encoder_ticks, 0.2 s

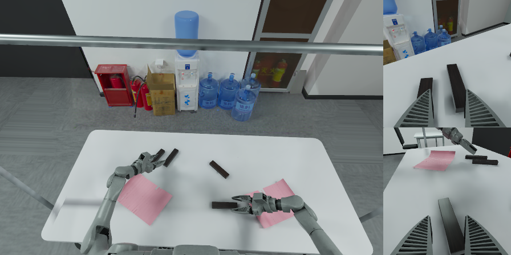R joints -104 -75 9 -97 42 9 63, 360 -233 70, 19 82 -54, 97 -24 -3, 65. L joints 60 42 7 -95 -25 36 -35, 660 231 69, 67 -50 -55, -60 -80 0, 62. Camera -81 17 1239, 66 0 -75, 2 -100 1
862,1196,2154,943,2527,2152,2766,65,2736,2529,2130,973,1767,2462,1647,62

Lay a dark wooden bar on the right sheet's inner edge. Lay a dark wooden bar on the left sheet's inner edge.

1002,1213,2033,946,2499,2153,2781,66,2707,2506,2109,1043,1793,2440,1637,63
